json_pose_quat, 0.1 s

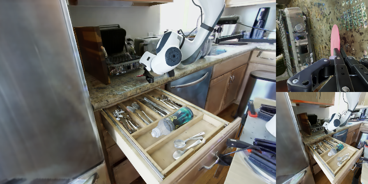R 656 40 48, 75 -44 -49, -43 25 -87, 3. Camera 152 650 340, 61 -65 -46, -74 -67 -4
{"arm": {"position": [0.656, 0.040, 0.048], "rotation": [0.251, -0.430, 0.750, -0.436], "gripper": 0.003}}

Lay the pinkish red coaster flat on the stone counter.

{"arm": {"position": [0.656, 0.039, 0.047], "rotation": [0.251, -0.431, 0.750, -0.435], "gripper": 0.000}}
